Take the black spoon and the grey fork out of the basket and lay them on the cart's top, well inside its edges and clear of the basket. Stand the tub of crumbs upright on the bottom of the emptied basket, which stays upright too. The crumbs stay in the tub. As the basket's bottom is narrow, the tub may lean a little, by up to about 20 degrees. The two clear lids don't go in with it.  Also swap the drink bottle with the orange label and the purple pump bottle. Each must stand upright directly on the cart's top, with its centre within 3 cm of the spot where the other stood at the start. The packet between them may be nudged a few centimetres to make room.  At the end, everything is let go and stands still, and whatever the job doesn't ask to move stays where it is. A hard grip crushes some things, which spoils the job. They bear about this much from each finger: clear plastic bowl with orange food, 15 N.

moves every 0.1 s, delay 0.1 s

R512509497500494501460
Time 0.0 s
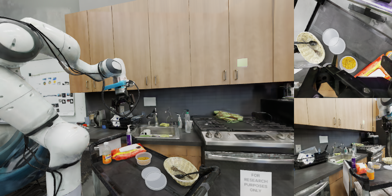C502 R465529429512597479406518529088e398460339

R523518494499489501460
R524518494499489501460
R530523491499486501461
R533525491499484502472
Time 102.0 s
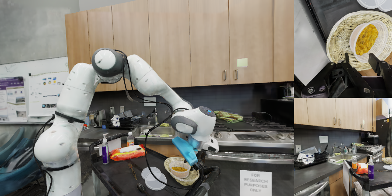C502 R551599407489591539464459584047e462470378

R494464494499499502532
R493483495499499503522
R493495496498499504512
R493499495498499504500
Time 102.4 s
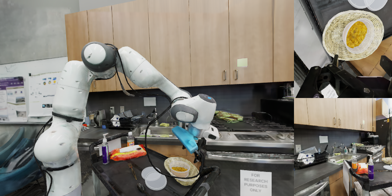C502 R552585406490591540464459584087e455465375

R494499495498500503500
R496498496
R498498498
R499497499
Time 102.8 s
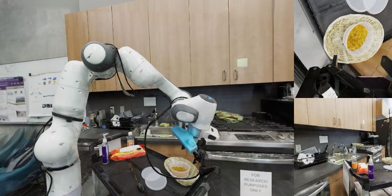C502 R550586405487591539465459584088e455465375

R500497501
R501497501
R501497502
R501498501
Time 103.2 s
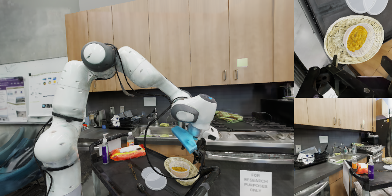C502 R550585405487591539465459584088e455465375

hold
hold
hold
hold
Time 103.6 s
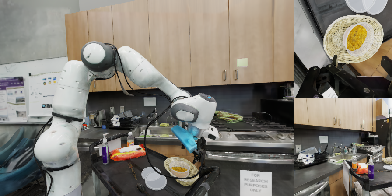C502 R550585405487591539465459584088e455465375

hold
hold
hold
hold
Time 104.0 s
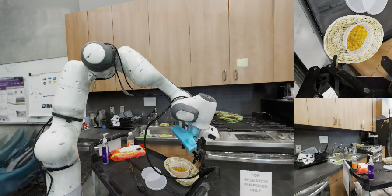C502 R550585405487591539465459584088e455465375

hold
hold
hold
hold
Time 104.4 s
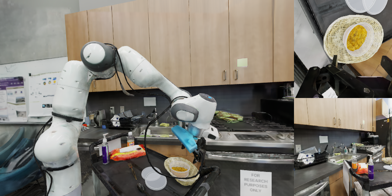C502 R550585405487591539465459584088e455465375

hold
hold
hold
hold
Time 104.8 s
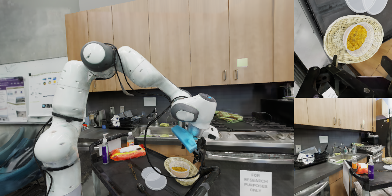C502 R550585405487591539465459584088e455465375

done
